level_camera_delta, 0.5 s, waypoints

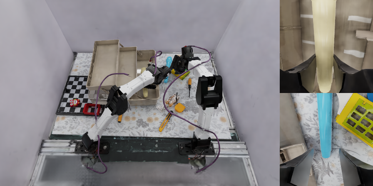R 211 858 699, -24 78 57, 88 42 -20, 51. L 16 858 569, -30 79 53, 94 33 5, 32. Camera 947, -2 86 52, 100 2 0

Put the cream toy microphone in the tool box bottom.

R500500500500500500501 L471537491499503521468
